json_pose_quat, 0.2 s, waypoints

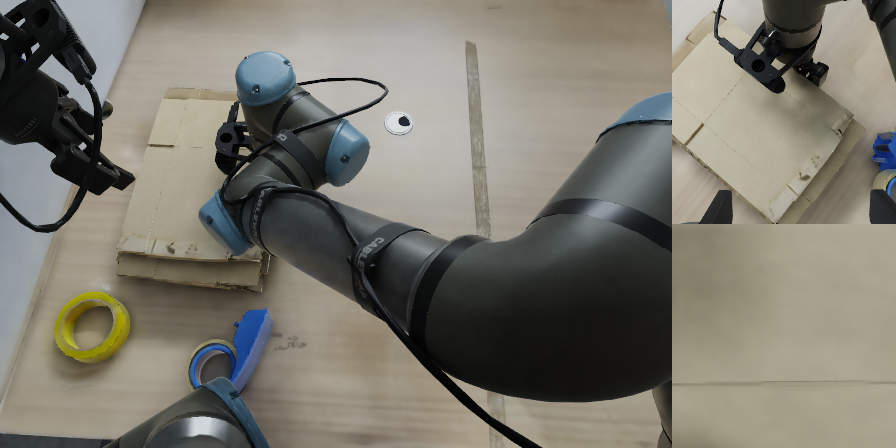R 512 190 8, 0 3 -100, 100 4 0, 87. L 380 340 314, 21 -24 -95, -75 -66 0, 88. Camera 91 37 796, 43 6 -90, 12 -99 -1
{"right": {"position": [0.512, 0.190, 0.008], "rotation": [0.010, -0.694, -0.720, -0.013], "gripper": 0.087}, "left": {"position": [0.380, 0.340, 0.314], "rotation": [0.068, 0.900, -0.406, 0.146], "gripper": 0.088}}

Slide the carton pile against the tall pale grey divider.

{"right": {"position": [0.511, 0.200, 0.008], "rotation": [0.011, -0.693, -0.720, -0.012], "gripper": 0.088}, "left": {"position": [0.375, 0.345, 0.320], "rotation": [0.067, 0.905, -0.394, 0.147]}}
